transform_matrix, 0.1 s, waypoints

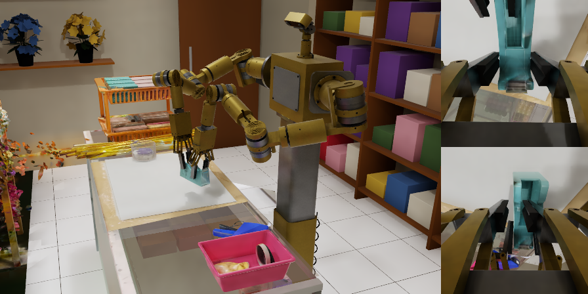R 464 -51 139, -4 24 -97, -94 -34 -4, 23. L 425 4 113, 8 -22 -97, -94 -33 0, 46. Camera 945 1675 872, -33 -88 -34, -94 35 0
right matrix: 0.344 -0.938 -0.043 0.464 -0.908 -0.344 0.237 -0.051 -0.237 -0.043 -0.970 0.139; gripper: 0.023
left matrix: 0.320 -0.944 0.078 0.425 -0.917 -0.330 -0.225 0.004 0.238 0.000 -0.971 0.113; gripper: 0.046

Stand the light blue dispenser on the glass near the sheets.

right matrix: 0.350 -0.936 -0.039 0.465 -0.907 -0.349 0.237 -0.054 -0.235 -0.047 -0.971 0.151; gripper: 0.024
left matrix: 0.320 -0.945 0.070 0.426 -0.918 -0.328 -0.225 0.001 0.235 0.008 -0.972 0.117; gripper: 0.001
